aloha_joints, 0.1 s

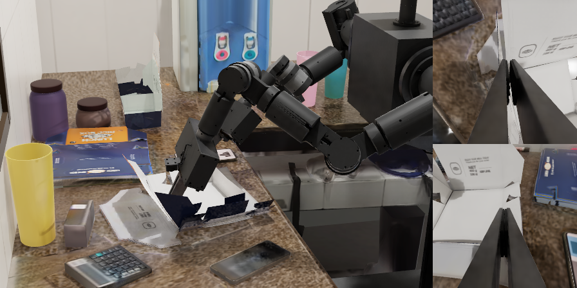R joints 159 -111 18 70 17 -84 -115, 525 18 94, 71 23 -66, 26 -96 -4, 0. L joints -151 -94 126 -65 -25 94 -38, 624 248 93, 40 -13 -91, 0 -99 14, 2. Camera 801 1649 796, -18 -91 -38, -98 19 0
[-2.639, -1.633, 2.199, -1.143, -0.437, 1.647, -0.671, 0.02, 2.768, -1.945, 0.323, 1.226, 0.303, -1.469, -2.002, 0.00]

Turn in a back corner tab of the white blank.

[-2.599, -1.614, 2.215, -1.257, -0.406, 1.674, -0.703, 0.00, 2.765, -1.870, 0.365, 1.185, 0.317, -1.333, -2.041, 0.00]
